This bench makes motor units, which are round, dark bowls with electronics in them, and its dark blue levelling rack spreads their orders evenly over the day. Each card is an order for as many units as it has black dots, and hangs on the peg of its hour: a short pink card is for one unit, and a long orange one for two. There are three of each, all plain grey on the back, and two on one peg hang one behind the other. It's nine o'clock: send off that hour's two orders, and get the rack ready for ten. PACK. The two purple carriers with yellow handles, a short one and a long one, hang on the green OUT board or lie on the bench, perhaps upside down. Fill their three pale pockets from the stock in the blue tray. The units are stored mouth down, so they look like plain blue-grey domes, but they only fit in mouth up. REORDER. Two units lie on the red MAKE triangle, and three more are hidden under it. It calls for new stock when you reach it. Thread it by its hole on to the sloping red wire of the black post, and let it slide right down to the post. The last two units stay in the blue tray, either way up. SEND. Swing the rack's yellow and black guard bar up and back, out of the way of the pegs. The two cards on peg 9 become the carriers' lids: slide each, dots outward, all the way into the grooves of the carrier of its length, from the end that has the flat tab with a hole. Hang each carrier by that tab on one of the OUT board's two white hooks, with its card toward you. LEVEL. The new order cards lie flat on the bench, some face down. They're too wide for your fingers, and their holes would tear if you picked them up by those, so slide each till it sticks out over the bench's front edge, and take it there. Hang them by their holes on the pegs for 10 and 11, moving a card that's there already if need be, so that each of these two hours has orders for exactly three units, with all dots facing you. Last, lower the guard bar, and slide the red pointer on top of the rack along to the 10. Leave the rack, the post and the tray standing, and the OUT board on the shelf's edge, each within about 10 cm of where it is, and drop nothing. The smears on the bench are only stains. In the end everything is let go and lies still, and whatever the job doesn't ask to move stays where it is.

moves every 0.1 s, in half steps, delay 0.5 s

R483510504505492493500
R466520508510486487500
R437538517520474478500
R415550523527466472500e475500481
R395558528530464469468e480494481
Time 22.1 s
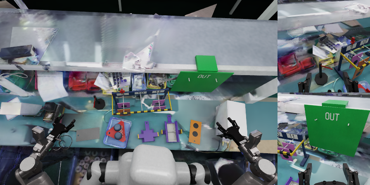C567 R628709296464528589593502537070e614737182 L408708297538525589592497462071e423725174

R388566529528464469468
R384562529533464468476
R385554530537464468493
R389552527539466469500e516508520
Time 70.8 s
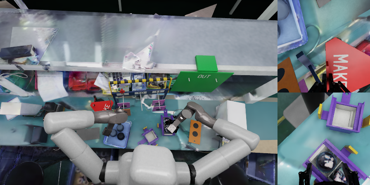C567 R566786295470591472431500572069e637686265 L453765322460584536417450525005e422656276

L476528501499520513496e471546503
L476528501499520513496e461556499
L478532501498518510496
L477530508499518513496
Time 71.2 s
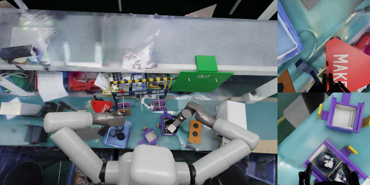C567 R566786295470591472431500572069e637686265 L450770322459582540426445539005e418662277

L473530508501518513496e475550498
L472530510503518514496e466560492
L476532505502514512496
L480526507502514512496
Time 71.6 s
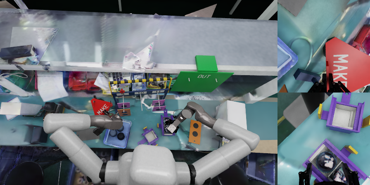C567 R566786295470591472431500572069e637686265 L445775323459578546438438549005e413669278

L486516503500508506496e483530493
L494508500e484524491
hold
hold
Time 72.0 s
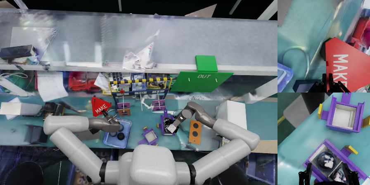C567 R566786295470591472431500572069e637686265 L440780326458573553452432556005e409677277

hold
hold
L500500500502500501526
L500498500502500501526
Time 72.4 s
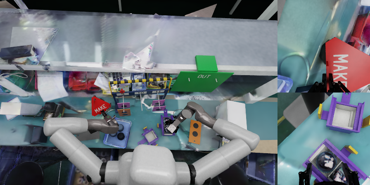C567 R566786295470591472431500572069e637686265 L438783326458572555457430558005e406682276

L513486486497498497520e484514487
L521472470496496494500e485508485
L531478461488480482500
L535488458480466470500
L533490473483458467511
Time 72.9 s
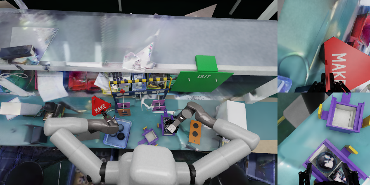C567 R566786295470591472431500572069e637686265 L437783327458571556458430557017e406682276

L528492475485454468511
L527496477486452470532
L527500477488452471527
L525504476490450472521
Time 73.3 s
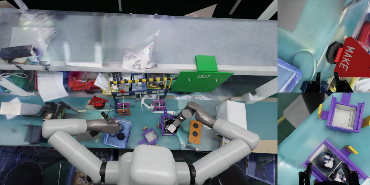C567 R566786295470591472431500572069e637686265 L442780319459580545445439558029e404682274

L526508474490448472508
L528510470489448474500
L530514465489448476500
L536518455487448479500
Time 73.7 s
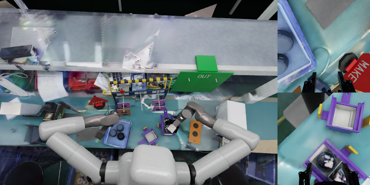C567 R566786295470591472431500572069e637686265 L448780311468592521417462541055e403680271

L540522445484446482500
L549528436477448484500
L552532428474450485500
L548534438473456482500
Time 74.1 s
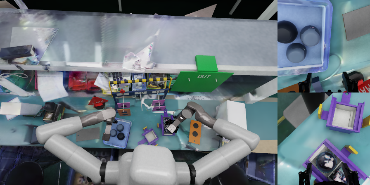C567 R566786295470591472431500572069e637686265 L455782305483598504402483508069e400682268

L544532447474460478500
L529524467481468483500
L516518477485478489500
L505510487492488494500
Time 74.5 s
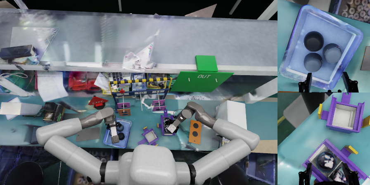C567 R566786295470591472431500572069e637686265 L464786294499599487404495471069e399685267

L499506493
L500502496
L500502496
L499502497
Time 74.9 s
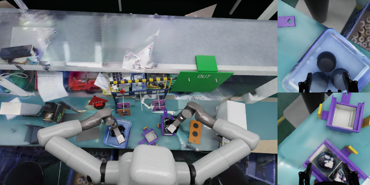C567 R566786295470591472431500572069e637686265 L473791285517595474414501448069e398690266

L499502497
L499500497
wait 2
L502520496
L504540491
L505548489
L505546489
L503538493e502534505
L501532492e500534500
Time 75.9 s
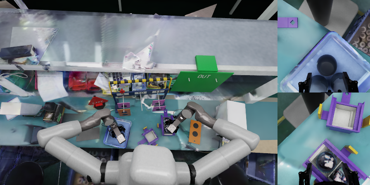C567 R566786295470591472431500572069e637686265 L473793284520594472417501445069e397691266

L504518495500500500478
L503506499500500500478
L501500503500500500486
L501498503500500500488
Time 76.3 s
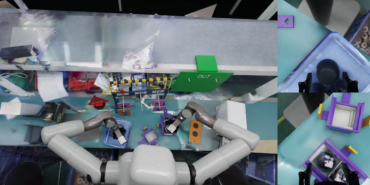C567 R566786295470591472431500572069e637686265 L474801283519594472416501445069e399694269

L501498503500500500488
L501500503501500498488
hold
hold
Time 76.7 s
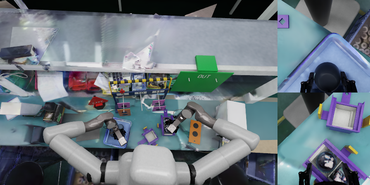C567 R566786295470591472431500572069e637686265 L474805281519594471416500445060e399698269

hold
hold
R496486494504506510500 L500474500
R490472487507512520500 L500448500
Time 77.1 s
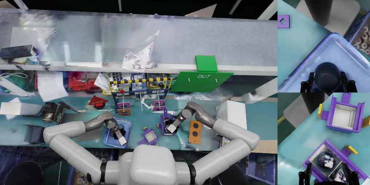C567 R566786295470591472431500572069e638686264 L474805282519594471416500445060e399697269

R484456480512520533500 L513420505496492488490
R481444477517524542500 L522406509492482477490
R480442476522526546500 L527410518488472467490
R480446481526524548500 L533420518483468458490
R479454483529520549500 L532426522479466457490
R482462486531518550500 L532430522477466458490e486516457
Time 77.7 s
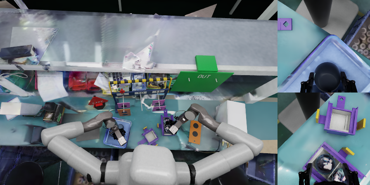C567 R565782293460588477436491576069e642689255 L475798281521593470417501444060e397696266

R479472487532514548500 L534432523474468459490e490518468
R479478489533510546500 L535434519472470458490
R474480494536502543500 L537436515472472458490
R470482500538498540500 L538436512473472456490
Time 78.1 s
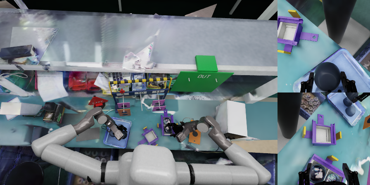C567 R561771289431572499456459580069e648700226 L481780283550580466431513428060e392695255

R455472505542492535500 L540436508472476453490
R443462511545486532500 L540440504472478453490
R426446517545478528500 L539446505472480453490
R413436522543474520500e476586568 L542444504472482453490
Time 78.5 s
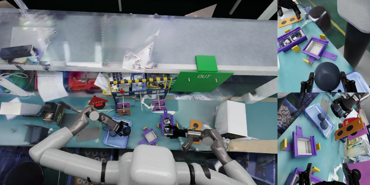C567 R556764287411542519481428567069e643711206 L490764287579552468454515412060e390698249

R407428524539472516500e481570592 L538452507473482456490
R408432522535470515500 L536454507473482456490e511538520
R411438521530472517500 L529468503479488467490e509536515
R415440523526472520500e448562608 L521476502484492476490
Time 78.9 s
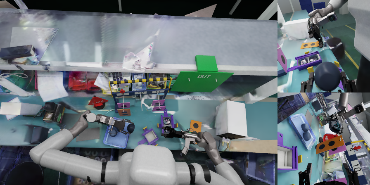C567 R546759287403513519496409542069e637726205 L498750290596516477476510404060e390700249

R438458518519478517500e461536588 L513488501492496488490
R457470514512486512500 L506498496
R477488508505494504500
R492494503
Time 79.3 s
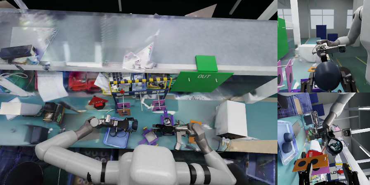C567 R527746290400499500501402518069e631741221 L505739292598482491490497401060e391705253

hold
hold
hold
hold
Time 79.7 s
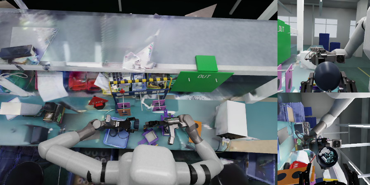C567 R516739293401490487510401507069e624749236 L507737293596474495493493401060e392707254

R485498500
R468496498
R466492494
R470492494e503492523
R476494496e511486524
R483498495
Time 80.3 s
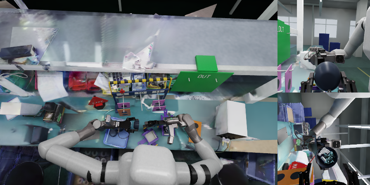C567 R515739293401490486509401507069e623750237 L507737292596474495493493401060e392707254

R484498496
R484498496
R489496495501498503478e510486517
R494498498501498503478e516480518
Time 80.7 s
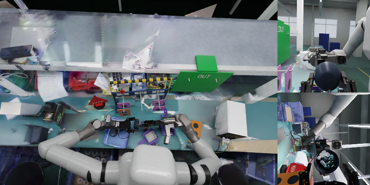C567 R509738293401489487510401507069e622750240 L507737292596474495493493401060e392707254

R500502500501500498486
R500500500501500498488
R500500500500500500488
R500500500500500500488
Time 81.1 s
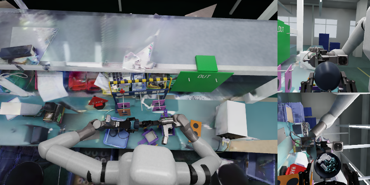C567 R506737292402489486510401507066e623749242 L507737292596474495493493401060e392707254

hold
L500500500500500500514
L500500500500500500510
L475508503500500500508
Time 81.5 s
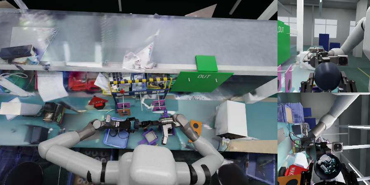C567 R506737292402489486510401507061e625747244 L507737292596474495493493401060e392707254

Re513484510 L451514503
R521504502503498497490e524472510 L426516521504490517500
R540512504505496493490 L417512532508484534500
R533534509511496474490 L414510561511482546460
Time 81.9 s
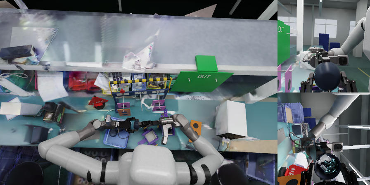C567 R506737292402489486510401507061e625746244 L507737292596474495493493401064e392707253

R518554510519492456490 L416512582512484553460
R529554497511490448490 L414500596510488554463
R546554489499492445490e546414530 L412488600508490553481
R555564484491498444490e542416520 L426498584507492551492
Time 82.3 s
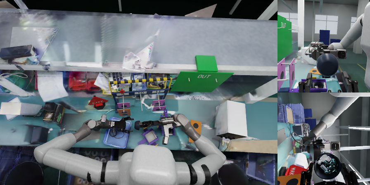C567 R508738292402490484509401506061e627743246 L497740294598482497495493400069e390704247

R555566484488500445490 L439512568504492547500
R545570482490504446490 L464522544501496533500
R534568486493506445490 L484518528500498520500
R525562482495506446490 L494512510500500511500
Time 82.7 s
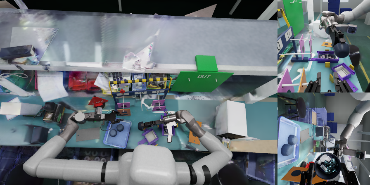C567 R514749292405522479477403499061e633734250 L480744309598520504505497400025e387698236

R515556485497506445490 L498500506
R510550482499506445490 L500496504
R506542481498506447490 L501496503
R503532482499504452490 L499496502
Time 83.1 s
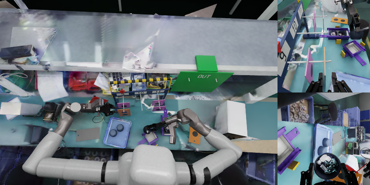C567 R525764288421557477440420507061e638722254 L470748320587548508510500400020e388697237

R501526483499504456490 L499496502
R500524485498504458490
R505524489498504458490
R509520499502502464490
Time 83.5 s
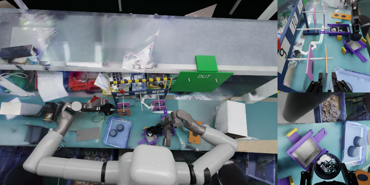C567 R529777285451584479413452513061e633721263 L469750321586551508510500400020e388697238

R508516501503502471490e444430561
R506508502503502484490e466454534
R505502509502500494490
R502502505
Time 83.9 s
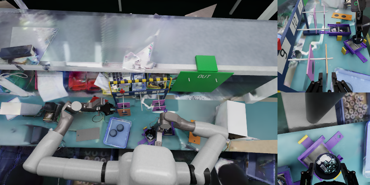C567 R530783281479595477403483518061e623718278 L469749321586551508510500400020e388697238

R501504503
R501504503
R501502503
hold
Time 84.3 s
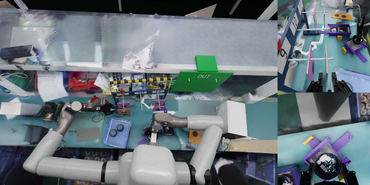C567 R531785280495597478402499518061e614707288 L469749321586551508509500400020e388697238

hold
hold
hold
R498516504
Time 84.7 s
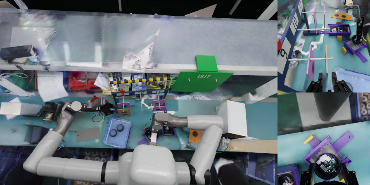C567 R532785280496597478402500518061e614707288 L469749321586551509510501400020e388697238

R498532506
R499536502
R499532497e486478513
R499524497e485466515
R507518505
R503516503
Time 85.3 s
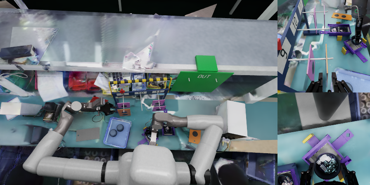C567 R531787281495598479402499519061e614707289 L469749321586551509510501400020e388697238

R500516500e485478511
R499510497e487476510
R503502503
hold
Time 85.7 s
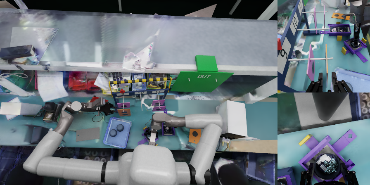C567 R531793281495597478402499519061e611704290 L469749321586551509510501400020e388697238

hold
hold
R501500498500500500514
R500500500500500500510
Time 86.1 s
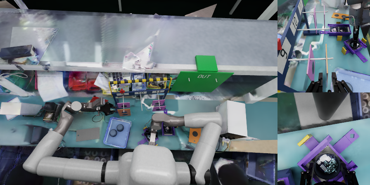C567 R531796281495597478402499519061e610702292 L469749321586551509510501400020e388697238

R500472500500500500508e496462505
R500444500e499442502
R527448522500520504500
R553464535495540511500
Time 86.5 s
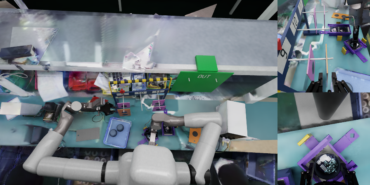C567 R531796281495598478402499519061e610701292 L469749321586551509510501400020e388697238

R568482544490554513500
R570494545487560514500
R568502544488562512500
R565504540489564511500
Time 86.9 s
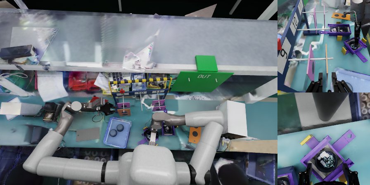C567 R532789281494597477402499521069e612696290 L469749321586551509510501400020e388697238

R557504535492564508466
R553504533493564506466
R546502526494562504461
R542500524497562503478
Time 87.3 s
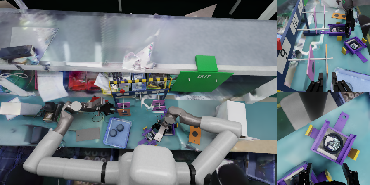C567 R544785290476594476417493556069e629695276 L469749321586551509510501400020e388697238

R535498519501560503488
R533498518501562503500
R536498513501562503500
R539500510502560501500
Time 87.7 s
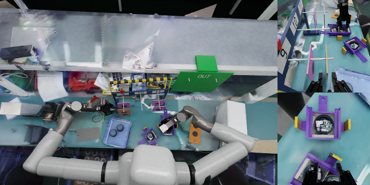C567 R555786298462591486451493587036e640697261 L469749321586551509510501400020e388697238

R544500508500560500500
R550500506500560500500
R554500505496562500500
R554504501489560500500
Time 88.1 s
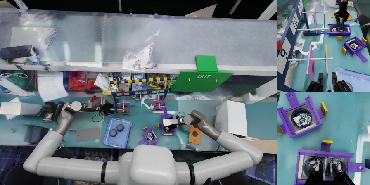C567 R562785303458591505495492600019e645698247 L469749321586551509510501400020e388697238

R548504500487556499500
R540506497487552499500
R529506497487544499500
R521506496488540497500
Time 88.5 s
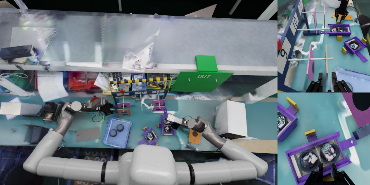C567 R572785306465591524540492591019e648698236 L469749321586551509510501400020e388697238

R516506498488538497500
R510506496488536497500
R510508498491538496500
R506508496491538496500
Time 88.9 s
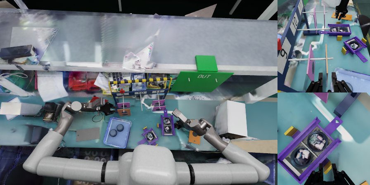C567 R581786306476593528573499568019e648698232 L469749321586551509510501400020e388697238

R505508493487542495500e494520530
R504510495487548495500e492526536
R498514488488540497500
R498512488491528496500
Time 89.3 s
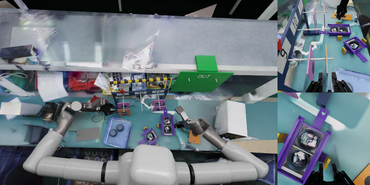C567 R585787306485596526590502544019e648699236 L469749321586551509510501400020e388697238

R499506497494514498500
hold
hold
hold
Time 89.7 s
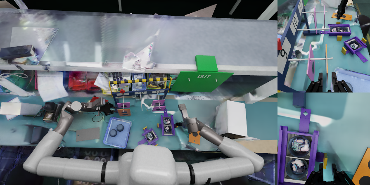C567 R586788306496598521599501513019e647701242 L469749321586551509510501400020e388697238

hold
R500516496500502500500 L514508502
R499532493 L526518505
R498540490 L534524501
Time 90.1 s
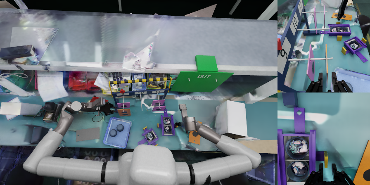C567 R586790305499598518600500503019e646702245 L469749321586551509510501400020e388697239

R499538493 L531524498
R500534496 L528520496
R499530497 L525518497
R499518497500502500481 L516512498498502499480
R501506498500502500481 L508506497498502499480
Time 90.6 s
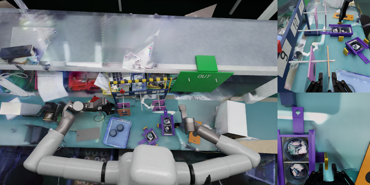C567 R586793304500598519600500502019e646703245 L472751322586550510510502401020e388697240

R501502498500500500491 L503504497498502499490
R501502498500500500493 L502504496
R501500498500500500493 L501504498
R501500498500500500493 L501504498
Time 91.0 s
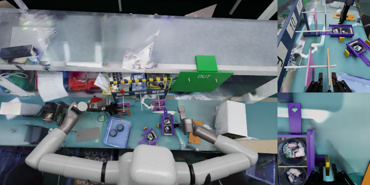C567 R586799304500598518600500502014e645705247 L477753323586550509510501400015e388698243

L501504498
hold
hold
hold
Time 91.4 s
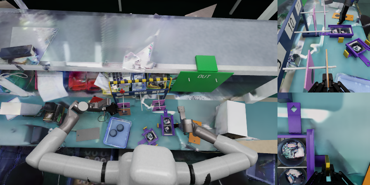C567 R586800304500598518600500502008e645705247 L477754322586550508509501400004e389698244

R500474500 L503496488
R502448501 L504490480499498502497
R525442528516492504492 L506490470
R551452550530484506492 L505490467
R560462549534488508492 L510490456
R548464546535488510492 L516488446499500497497
R537458546537484509492 L549462466491494490497
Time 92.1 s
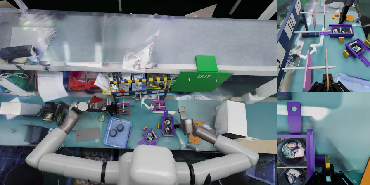C567 R586797302500599517600500502008e646704245 L477754321586550508509500400004e388698243

R532454544538480507492 L577438491483490484497
R526446537538472503492 L596430508479490483497
R525442532536464498492 L603432517475486483497
R528440527531460493492 L605440524471484481497
